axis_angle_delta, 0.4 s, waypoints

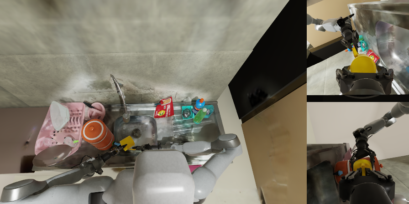R 250 110 290, 7 100 3, 14 -4 99, 12. L 278 169 290, 56 -82 -13, 27 33 -91, 89. Camera 31 -9 1378, 47 -3 -88, -4 -100 1

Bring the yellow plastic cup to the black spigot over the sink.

right position: 0.0 0.0 0.0; rotation: -0.75 0.18 0.63 0.1; gripper: 0.0
left position: -1.8 2.7 0.4; rotation: 0.23 0.95 0.20 0.2; gripper: 8.8
